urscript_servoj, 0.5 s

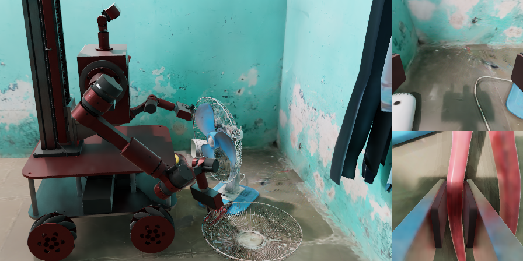R joints 138 -86 -157 -63 37 70 20, 439 -91 19, 26 13 -96, 55 -83 4, 12. L joints -66 -90 109 -140 24 51 -15, 464 417 322, 93 -2 -38, -2 -100 0, 92. Camera 133 -1769 1051, 13 93 -34, 99 -14 0
servoj([2.4115, -1.5060, -2.7396, -1.1031, 0.6471, 1.2271, 0.3526]) # right
rq_move(222) # right
servoj([-1.1567, -1.5629, 1.9073, -2.4381, 0.4191, 0.8852, -0.2589]) # left
rq_move(1) # left

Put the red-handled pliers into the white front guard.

servoj([2.4230, -1.5040, -2.7450, -1.1269, 0.6972, 1.2349, 0.3581]) # right
rq_move(255) # right
servoj([-1.1650, -1.5606, 1.9082, -2.4396, 0.4166, 0.8958, -0.2594]) # left
